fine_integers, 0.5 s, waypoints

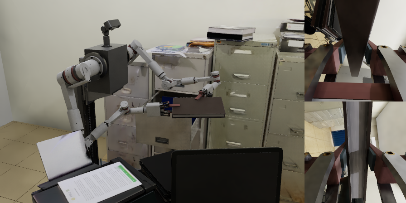R 500 -65 381, 94 33 8, -3 -14 99, 28. L 596 49 400, -25 -96 -14, -3 -14 99, 28. Camera 902 -1615 1007, -32 88 -34, 94 34 0
50042,-6518,38119,10830,13459,15811,2793,59593,4896,39993,17017,-2179,-1949,2783

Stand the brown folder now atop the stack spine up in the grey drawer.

49974,-6330,38519,10776,13485,15798,5571,59593,4896,39993,17091,-2295,-1959,0
